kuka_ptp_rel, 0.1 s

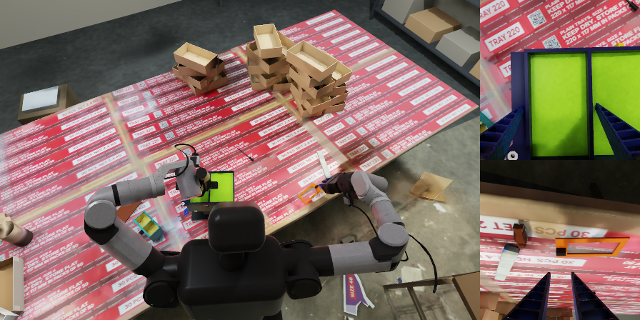R joints 14 -101 -11 -93 54 -51 -138, 401 -429 59, 41 29 -87, -59 81 0, 30. L joints 30 147 71 -123 110 68 15, 357 122 192, 43 -1 -90, -5 -100 -1, 99. Camera -200 -37 1220, 55 -1 -83, -6 -100 -3

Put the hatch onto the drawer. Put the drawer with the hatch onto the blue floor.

L: PTP_REL {A1 -0.95, A2 -0.51, A3 0.51, A4 0.07, A5 1.05, A6 1.28, A7 0.38}
L: GRIP(99.6)
